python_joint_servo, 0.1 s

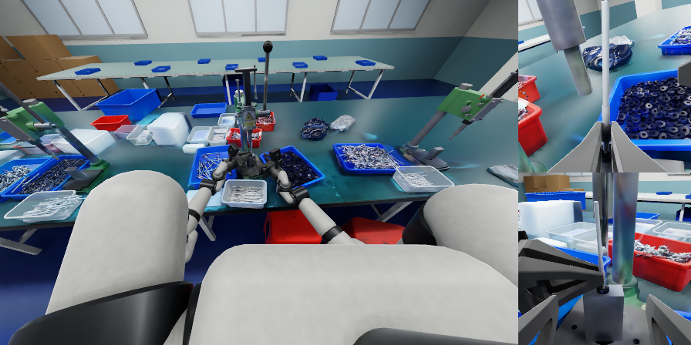R joints 6 12 -29 -103 5 -3 -9, 578 61 137, 78 62 6, 62 -78 0, 60. L joints -7 24 -11 -80 17 -25 -43, 626 114 124, 63 -78 4, -75 -62 -23, 6. Torso joints 601. Base. Camera 65 58 574, 69 1 -72, 1 -100 -1
right.servo_j([0.099, 0.218, -0.499, -1.802, 0.091, -0.051, -0.165])
right.gripper.move(0.060)
left.servo_j([-0.115, 0.420, -0.189, -1.402, 0.295, -0.434, -0.750])
left.gripper.move(0.006)
torso.move(0.601)
base.move(0.000, 0.000, 0.000)

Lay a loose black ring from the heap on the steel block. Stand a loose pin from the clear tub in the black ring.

left.servo_j([-0.113, 0.427, -0.189, -1.421, 0.315, -0.385, -0.754])
left.gripper.move(0.002)
